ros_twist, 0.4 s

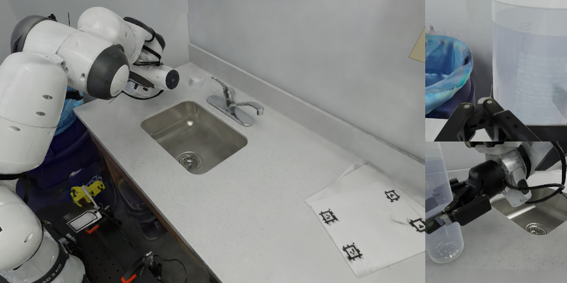R 585 528 104, -1 97 -25, 100 1 0, 65. Camera 103 -477 676, 51 51 -69, 71 -71 0

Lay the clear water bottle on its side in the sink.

twist: {linear: {x: 0.001, y: -0.126, z: 0.126}, angular: {x: -0.21, y: 0.01, z: -0.01}}
gripper: {position: 0.025}
